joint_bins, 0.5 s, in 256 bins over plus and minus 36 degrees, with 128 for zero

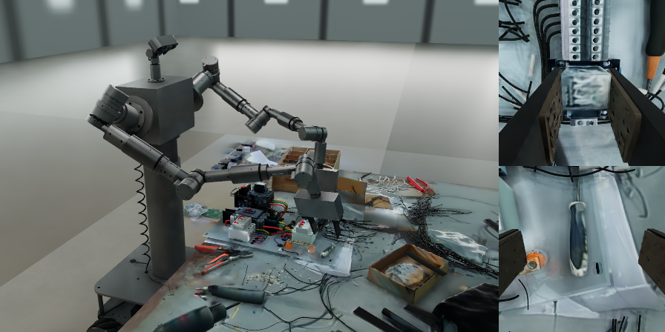R joints 155 -97 -65 -41 14 86 -70, 698 -177 102, 21 30 -93, 96 -24 14, 78. L joints 8 110 -66 -25 -46 82 51, 614 25 86, 0 -17 -99, -100 7 -1, 26. Camera 937 -1615 865, -32 88 -34, 94 34 0

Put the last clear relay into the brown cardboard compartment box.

128 128 128 128 128 128 128 255 125 124 127 120 126 138 124 64
